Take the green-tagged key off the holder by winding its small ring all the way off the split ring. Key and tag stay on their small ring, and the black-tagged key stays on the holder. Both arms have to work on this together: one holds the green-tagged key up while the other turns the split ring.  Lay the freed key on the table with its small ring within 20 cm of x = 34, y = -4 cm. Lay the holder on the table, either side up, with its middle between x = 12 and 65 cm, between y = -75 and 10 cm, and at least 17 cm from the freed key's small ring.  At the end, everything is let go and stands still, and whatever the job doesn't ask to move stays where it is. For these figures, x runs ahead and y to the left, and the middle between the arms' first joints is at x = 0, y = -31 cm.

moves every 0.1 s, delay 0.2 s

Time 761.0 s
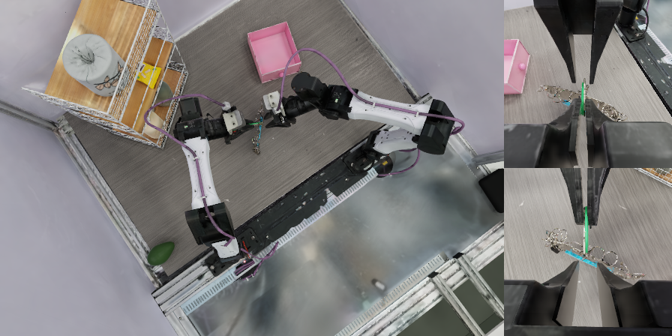C584 R507752314416548477473500596026 L499744312593526527528497404004

hold
hold
hold
hold
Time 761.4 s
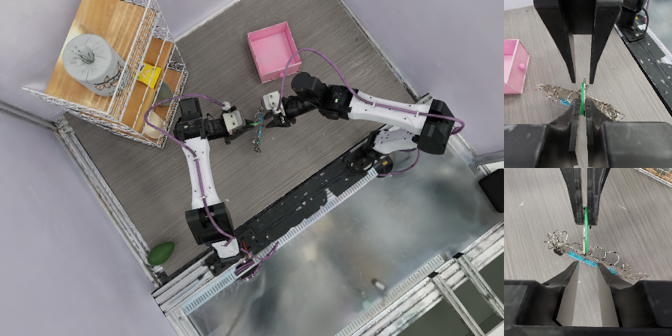C584 R507752314416548477473500596026 L499744312593526527528497404004

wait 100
R500501500499507501500
R500502499498514501500
R500502498499521502500
R498494499500525504500
R495488504501528507500
R493487509502530507500
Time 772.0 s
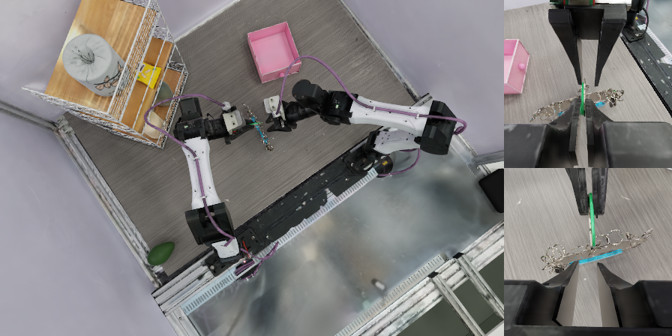C584 R508756312416551481479502598026 L499744312593526527528497404004

R493490511502532507500
R493491512502532507500
R493491513502533507500
R493490515502533508500
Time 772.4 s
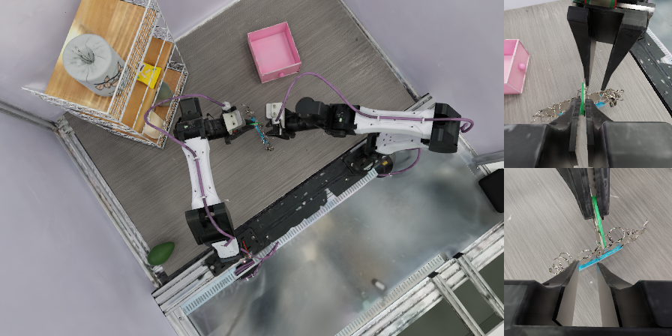C584 R507756309413549501502500600026 L499744312593526527528497404004

R493489515501527508500
R495491515501520506500
R497494515501514505500
R497494512501510504500
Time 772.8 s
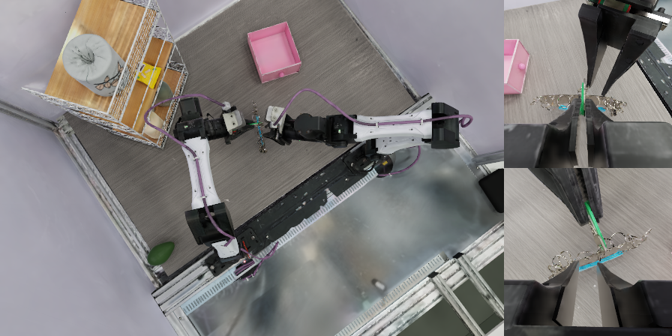C584 R506755309414546521523499597026 L499744312593526527528497404004

R497494508501507504500
R497495506500506503500
R498497504500504502500
R498498503
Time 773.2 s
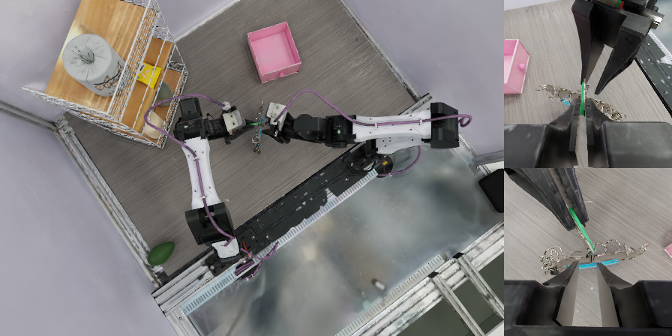C584 R506754312414544527530499595026 L499744312593526527528497404004

R499498501
R499498500
R499498499
hold
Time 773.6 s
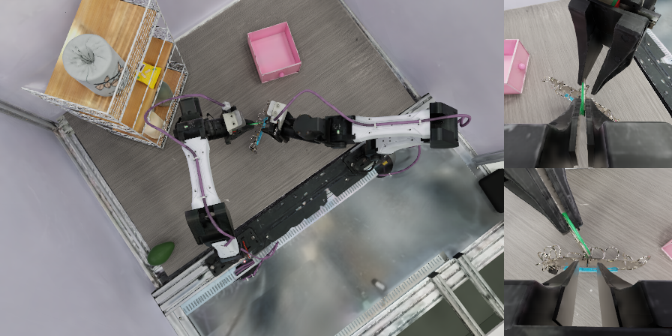C584 R505754313415543530533500594026 L499744312593526527528497404004

hold
hold
hold
hold
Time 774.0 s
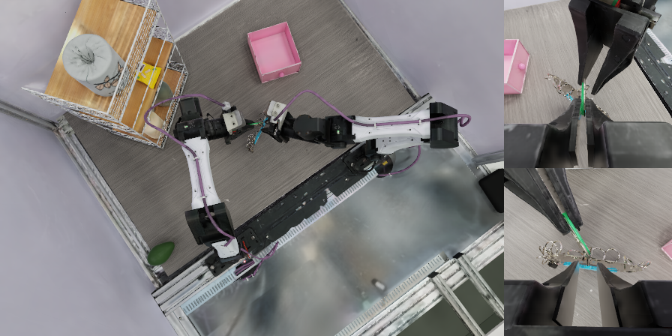C584 R505754313415543530533500594026 L499744312593526527528497404004

hold
hold
hold
hold
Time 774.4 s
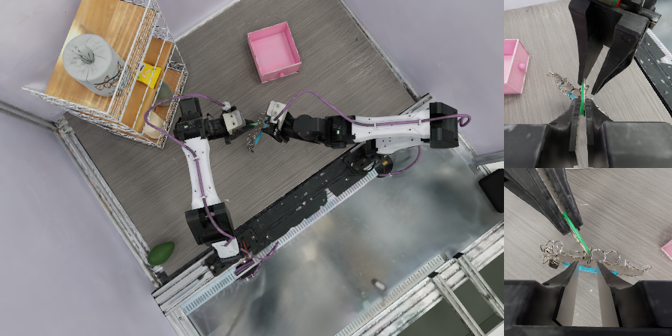C584 R505754313415543530533500594026 L499744312593526527528497404004

hold
hold
hold
hold
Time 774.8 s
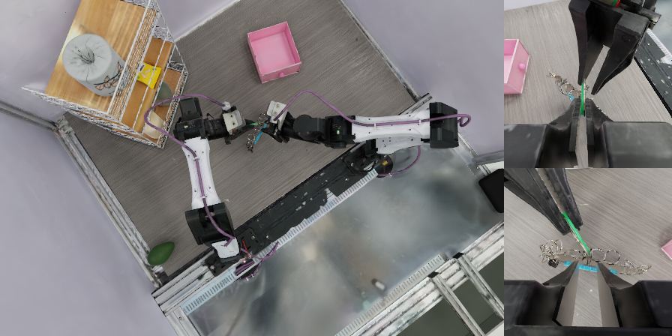C584 R505754313415543530533500594026 L499744312593526527528497404004

hold
hold
hold
hold
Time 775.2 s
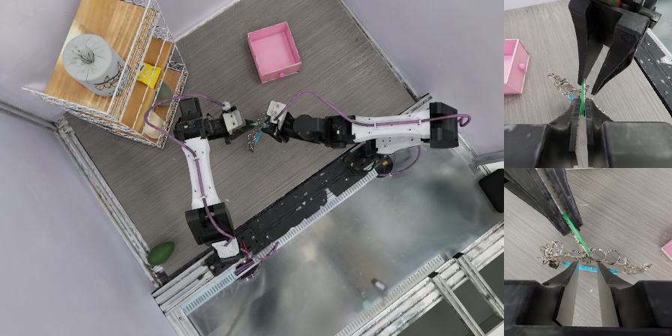C584 R505754313415543530533500594026 L499744312593526527528497404004

hold
hold
hold
hold
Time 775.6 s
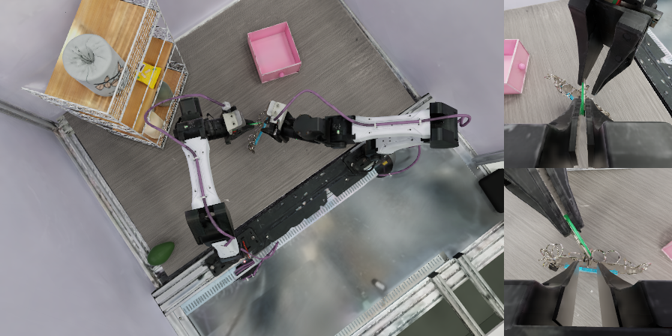C584 R505754313415543530533500594026 L499744312593526527528497404004

hold
hold
hold
hold
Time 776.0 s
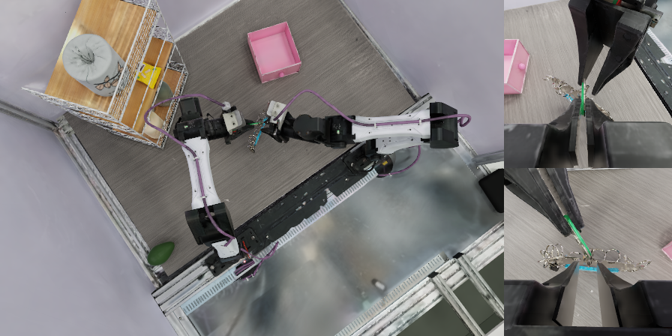C584 R505754312415543530533500594026 L499744312593526527528497404004

hold
hold
hold
hold
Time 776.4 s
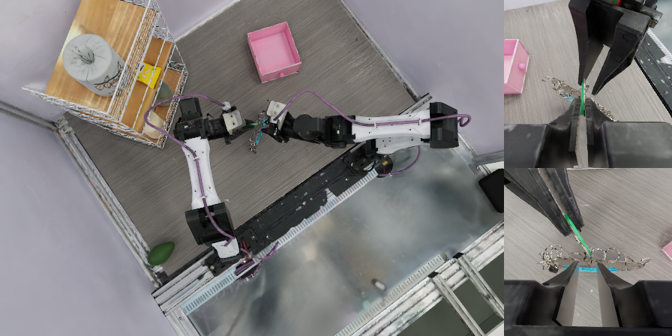C584 R505754312415543530533500594026 L499744312593526527528497404004

hold
hold
hold
hold
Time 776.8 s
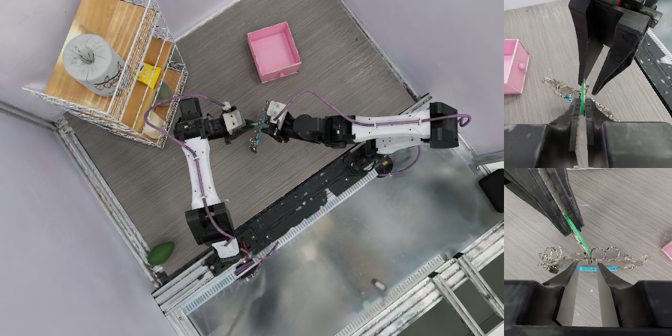C584 R505754312415543530533500594026 L499744312593526527528497404004

hold
hold
hold
hold
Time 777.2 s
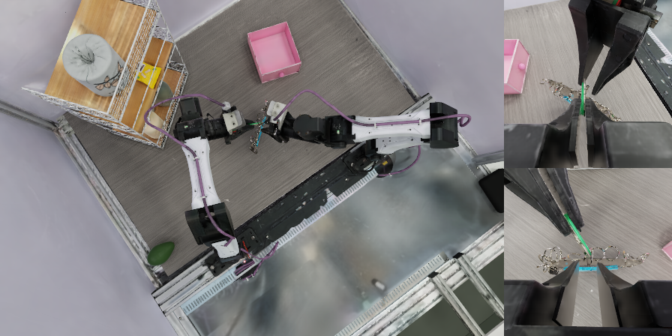C584 R505754312415543530533500594026 L499744312593526527528497404004

hold
hold
hold
hold
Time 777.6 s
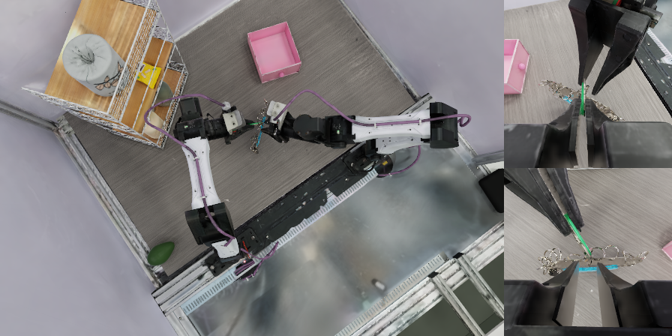C584 R505754312415543530533500594026 L499744312593526527528497404004

hold
hold
hold
hold
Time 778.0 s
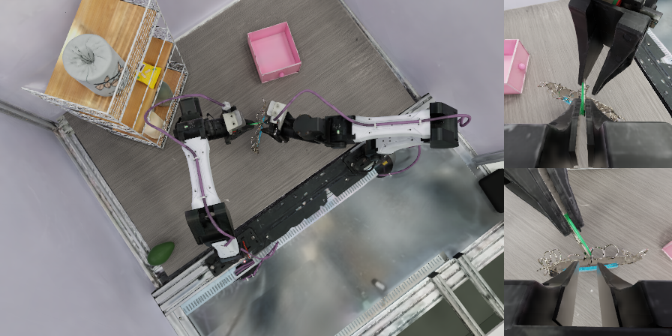C584 R505754312415543530533500594026 L499744312593526527528497404004

hold
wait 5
R499500501499501495492
R498500501497502489492
R498499501497502490475
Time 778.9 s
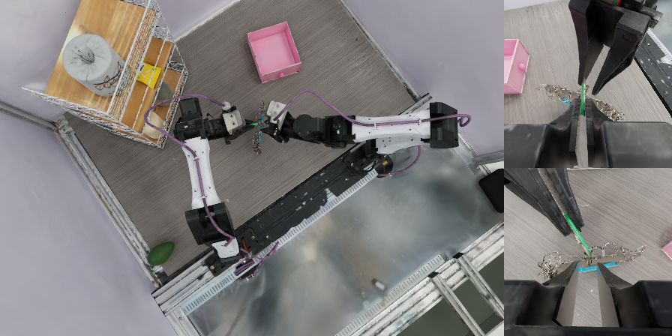C584 R505754312415543530533500594025 L499744312593526527528497404004

R502503501497502492481
R507509501498501495489
R507508500499500496492
R506509500499500496492
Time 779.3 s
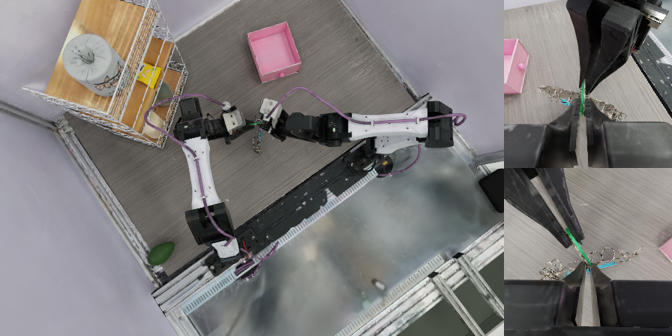C584 R503751313418548531534499594009 L499744312593526527529497404003

R506509500499500496492
R506509499499500496492
R506508499499500496492
R506508500499500496492
R506508500499500496492
R506507500500500497492
R505507500500499497492
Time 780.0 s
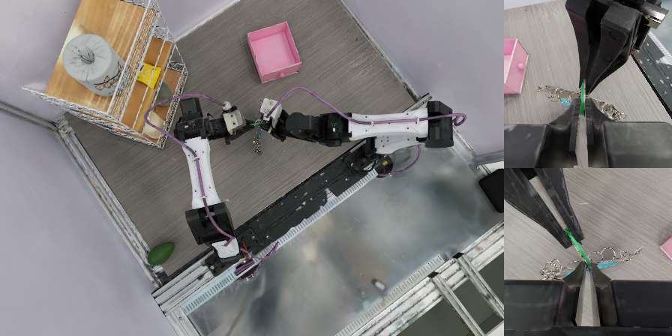C584 R503752313418549531535500594009 L499744312593526527528497404003

R505506500
R504506500
R504506499
R503505499
R503505500
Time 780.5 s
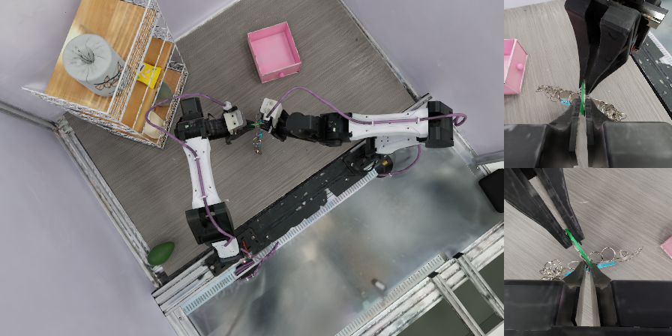C584 R503752313418549530535500594009 L499744312593526526528496404003

R502505500
R502505500
R502505500
R502505500
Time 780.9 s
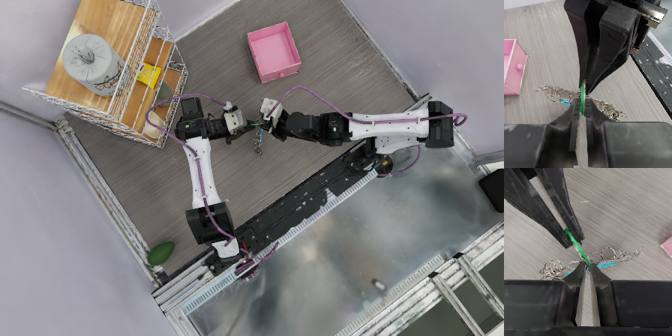C584 R504752313418550530535500594009 L499744311593526526528496404003

R502505500
R502505500
R502505500501500499514
R502505500500500499513
R502505501500501499512
R493490503500502505500
R483475503501502511500
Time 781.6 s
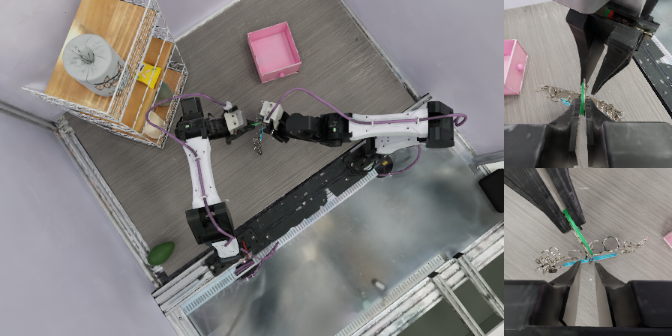C584 R506756312421555528532498595020 L499744312593526526528497404003

R481474503501502512500
R482474503501502512500
R483476504503502519500
R487480504506502525500
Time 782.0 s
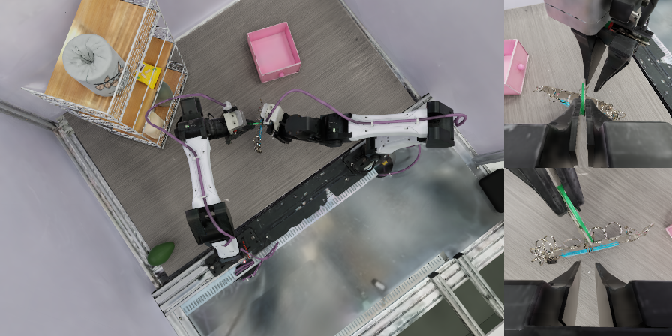C584 R509760312424559527532497595021 L499744312593526526528497404004

R492487503506502521500
R498493501504502514500
R495489500503501509500
R496490500502500507500
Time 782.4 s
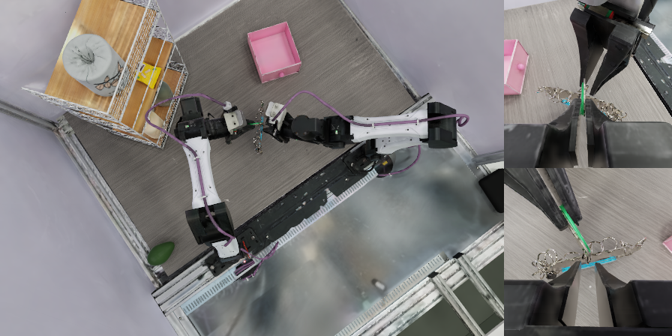C584 R506757313416546530534499594021 L499744312593526526528497404004

R500495499502500504500
R501498499
R503500498
R503501499
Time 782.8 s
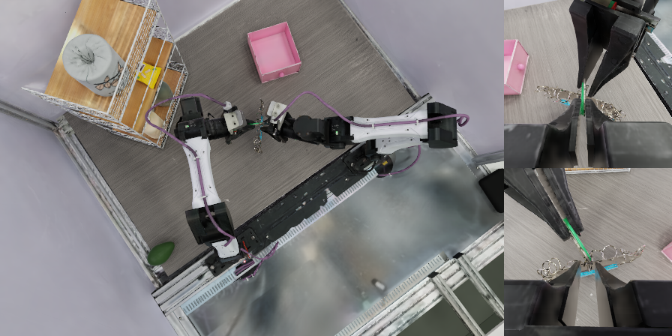C584 R504754313414540532534500594021 L499744312593526526528497404004

R502501499
hold
hold
hold
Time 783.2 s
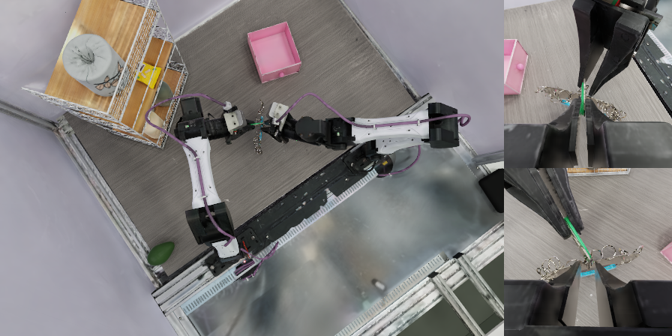C584 R505754313413538532534499594021 L499744312593526526528497404004

R501502500
hold
hold
hold
hold
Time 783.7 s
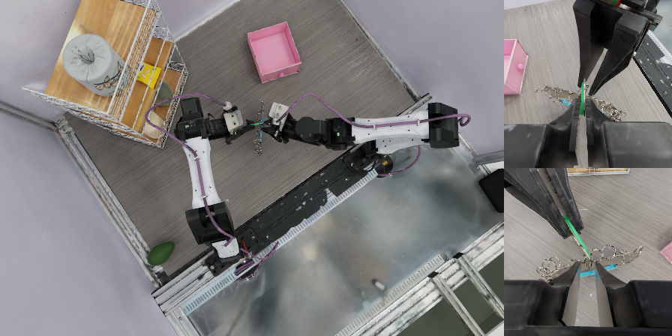C584 R505754313413538532534499594021 L499744312593526526528497404004

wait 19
R502502500
R503504500
R503504500
R502503500
hold
hold
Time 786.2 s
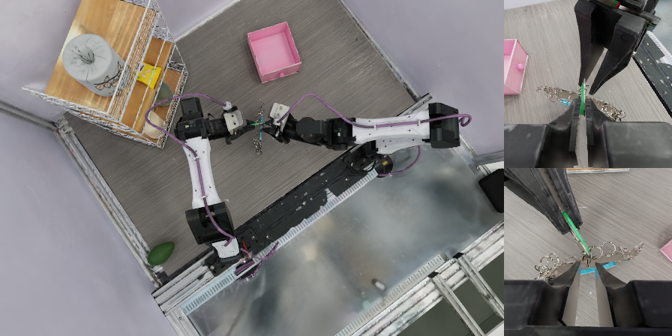C584 R506755313414539532534499594021 L499744312593526526528497404004

hold
R500500500500500500479
R500500500500500500479
R499500500500500500487
hold
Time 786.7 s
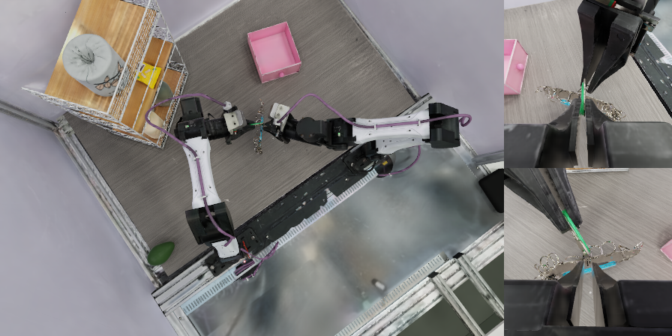C584 R506755313414539532534499594008 L499744312593526526528497404004

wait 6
R499499500501497505498 L497501499
R499499500502493509498 L495502498
R500499500503493509498 L495503498
R500498500503492510498 L493503498
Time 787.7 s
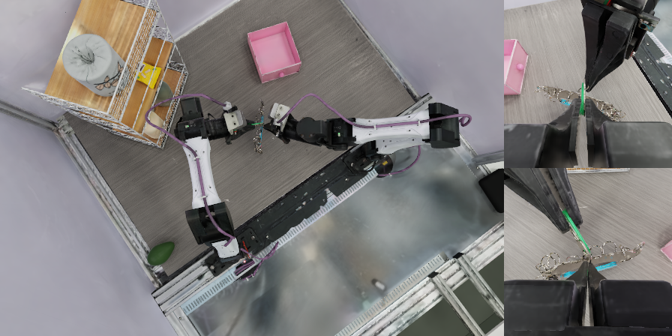C584 R506755312413538531533499594003 L499744311593526526528497404004

R499499499504491510498 L491504498
R499499500503491510498 L491505498
R500499500504491511498 L490506498
R500500500504490511498 L490508498
